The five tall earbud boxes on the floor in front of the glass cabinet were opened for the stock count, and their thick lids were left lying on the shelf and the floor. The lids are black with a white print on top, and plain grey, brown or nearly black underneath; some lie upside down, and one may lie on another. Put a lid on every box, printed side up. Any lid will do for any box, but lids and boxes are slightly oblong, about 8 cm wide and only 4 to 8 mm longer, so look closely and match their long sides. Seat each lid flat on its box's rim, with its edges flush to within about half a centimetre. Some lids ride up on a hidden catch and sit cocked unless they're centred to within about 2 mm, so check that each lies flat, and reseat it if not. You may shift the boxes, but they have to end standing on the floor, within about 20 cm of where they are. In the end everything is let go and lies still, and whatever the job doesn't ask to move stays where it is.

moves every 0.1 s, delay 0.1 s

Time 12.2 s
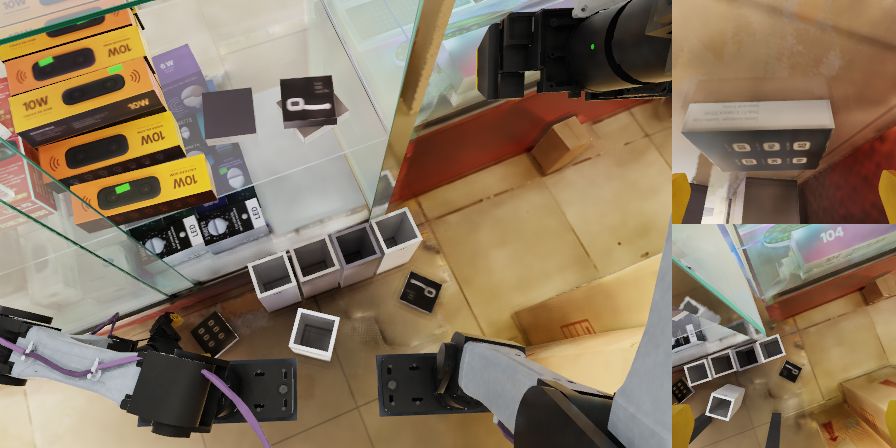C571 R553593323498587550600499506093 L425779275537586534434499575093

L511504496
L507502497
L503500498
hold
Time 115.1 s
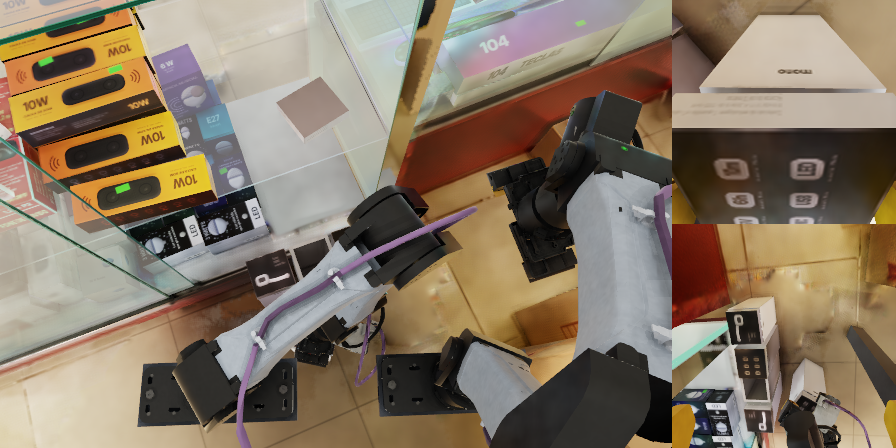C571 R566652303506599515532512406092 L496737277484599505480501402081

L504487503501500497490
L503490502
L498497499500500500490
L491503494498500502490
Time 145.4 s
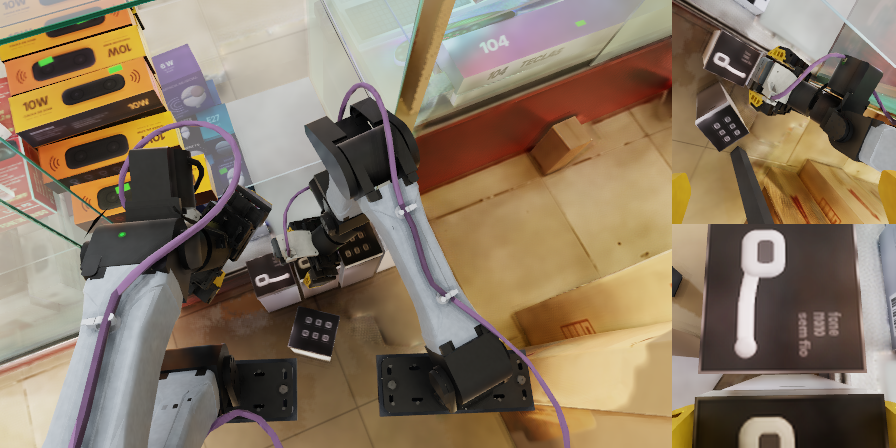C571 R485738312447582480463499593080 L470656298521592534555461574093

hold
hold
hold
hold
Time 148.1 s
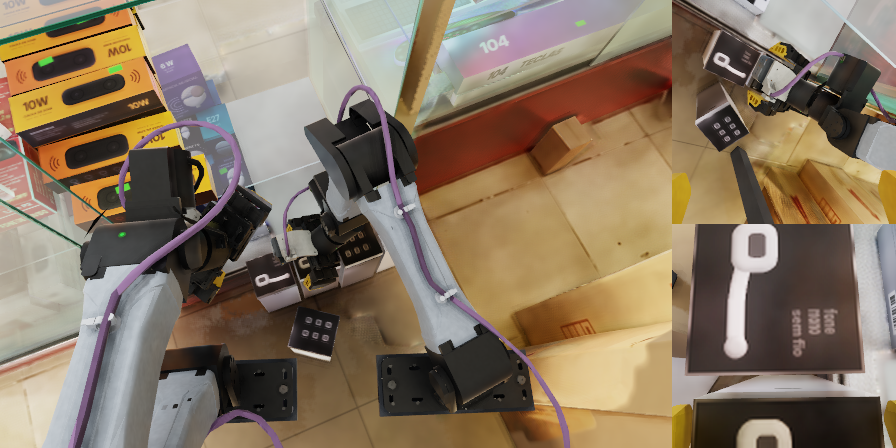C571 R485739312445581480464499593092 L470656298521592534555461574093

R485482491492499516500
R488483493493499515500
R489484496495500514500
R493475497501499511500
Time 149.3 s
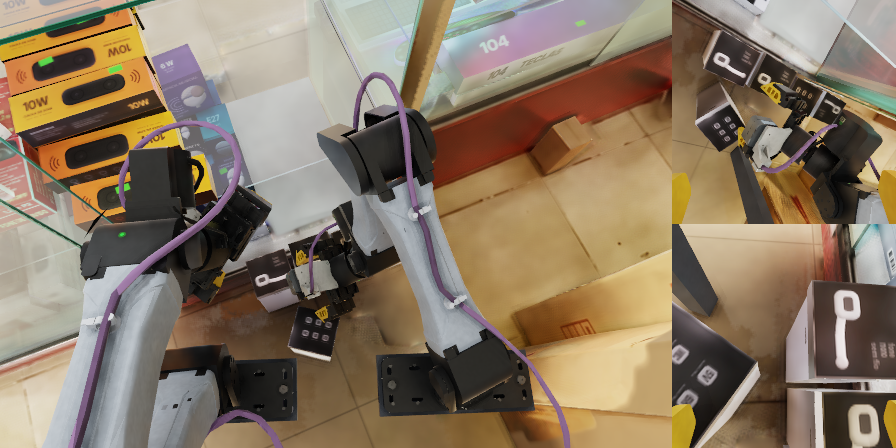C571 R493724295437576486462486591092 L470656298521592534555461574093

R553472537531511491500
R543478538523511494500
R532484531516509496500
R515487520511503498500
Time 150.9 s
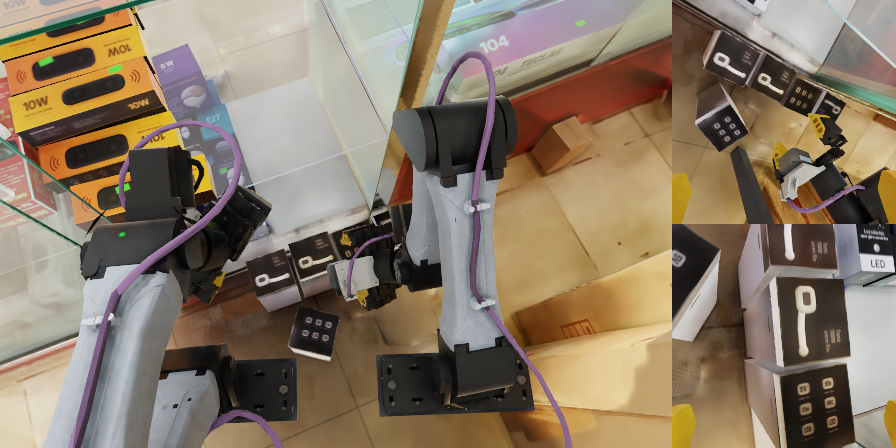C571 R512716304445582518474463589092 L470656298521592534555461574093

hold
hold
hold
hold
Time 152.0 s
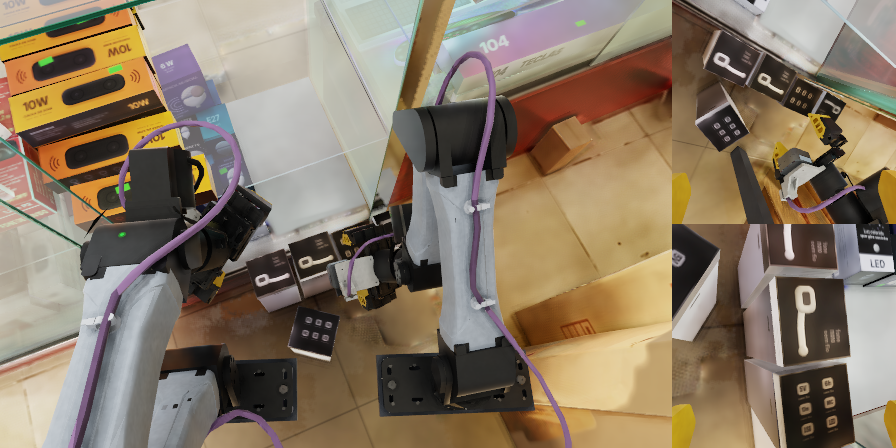C571 R512716304445582518474463589092 L470656298521592534555461574093

done
